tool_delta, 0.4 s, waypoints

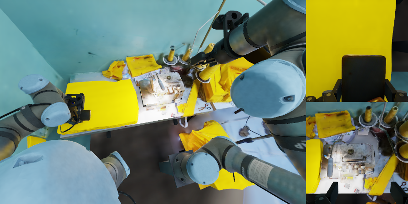R 237 311 370, -10 88 46, 98 0 21, 88. L -361 643 250, 8 100 2, 22 0 -97, 70. Camera 740, 9 86 50, 99 -10 0

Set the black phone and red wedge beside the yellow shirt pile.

L492507513499500500480
